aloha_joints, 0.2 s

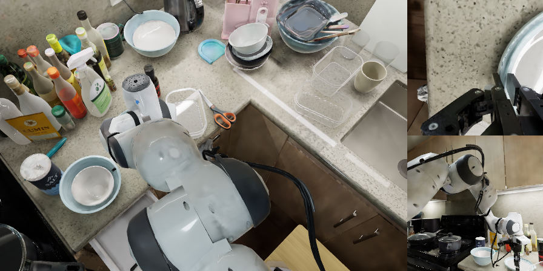R joints -7 38 -10 -100 10 138 64, 641 -179 23, 0 0 -100, 100 9 0, 14. Camera 173 30 1000, 34 -32 -88, -68 -73 0
[-0.115, 0.668, -0.169, -1.747, 0.169, 2.410, 1.123, 0.15]

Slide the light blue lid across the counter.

[-0.070, 0.623, -0.191, -1.818, 0.183, 2.433, 1.255, 0.00]
